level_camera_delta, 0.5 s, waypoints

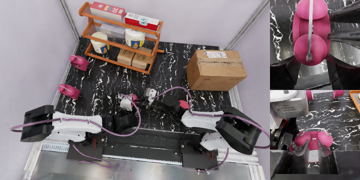R 17 737 302, -93 14 35, 34 -4 94, 16. L -14 809 270, 32 57 75, 95 -18 -27, 57. Camera 882, 1 89 45, 100 -1 0

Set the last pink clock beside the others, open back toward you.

R522486493499498500500 L500500500500500500459
